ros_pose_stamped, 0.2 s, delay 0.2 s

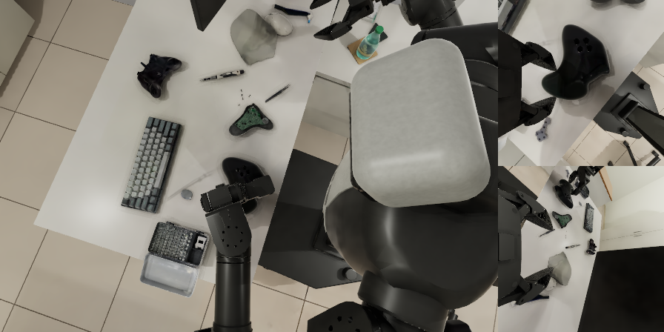R 275 -431 205, 72 40 -57, 42 -90 -10, 92. L 305 115 16, 0 1 -100, -66 75 1, 67. Camera 222 149 940, 8 -19 -98, -93 -38 0
right_pose: {position: {x: 0.2753, y: -0.4314, z: 0.2054}, orientation: {x: -0.871, y: -0.170, z: -0.439, w: 0.141}}
right_gripper: {position: 0.0924}
left_pose: {position: {x: 0.3054, y: 0.1151, z: 0.0158}, orientation: {x: 0.353, y: -0.936, z: -0.003, w: 0.001}}
left_gripper: {position: 0.0673}

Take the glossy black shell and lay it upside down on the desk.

right_pose: {position: {x: 0.3237, y: -0.3421, z: 0.2004}, orientation: {x: -0.839, y: -0.182, z: -0.400, w: 0.320}}
right_gripper: {position: 0.0637}
left_pose: {position: {x: 0.3271, y: 0.1035, z: 0.0620}, orientation: {x: 0.312, y: -0.949, z: 0.029, w: -0.040}}
left_gripper: {position: 0.0259}
